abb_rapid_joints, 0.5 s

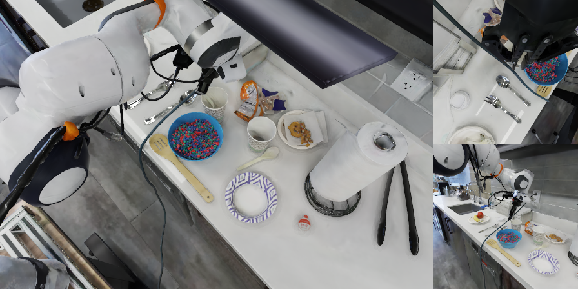R joints -7 39 6 -74 13 103 57, 691 40 143, -17 30 -94, -89 -45 2, 21. Camera 302 -369 876, 34 30 -89, 66 -75 0
MoveAbsJ [-6.6,39.2,5.6,-74.1,13.4,103.1,57.1], vmax, fine, tool0;
g_MoveTo 21.4;

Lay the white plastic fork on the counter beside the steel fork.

MoveAbsJ [-6.7,39.4,6.0,-75.5,13.7,104.8,55.6], vmax, fine, tool0;
g_MoveTo 21.6;
